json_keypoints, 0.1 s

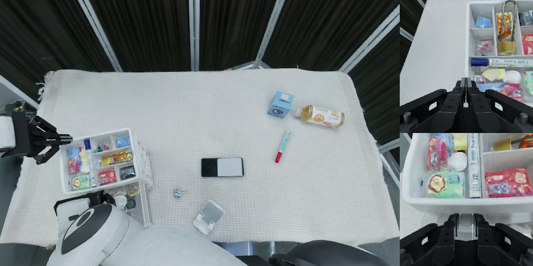R 313 271 160, 59 25 -77, 23 -96 -14, 22. L 457 336 263, 32 -43 -85, -95 -21 -25, 1. Camera 243 -39 851, 36 -1 -93, -2 -100 1
{"right": {"points": [242.3, 240.6, 251.8, 308.1, 290.9, 162.5, 317.7, 250.6, 156.7]}, "left": {"points": [419.2, 386.6, 364.6, 447.0, 333.3, 260.1, 467.3, 337.8, 265.5]}}

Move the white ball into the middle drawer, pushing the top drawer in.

{"right": {"points": [237.3, 237.4, 267.4, 299.4, 275.8, 171.6, 303.8, 256.2, 168.8]}, "left": {"points": [416.3, 386.7, 360.6, 443.7, 332.6, 256.5, 462.7, 336.8, 261.2]}}
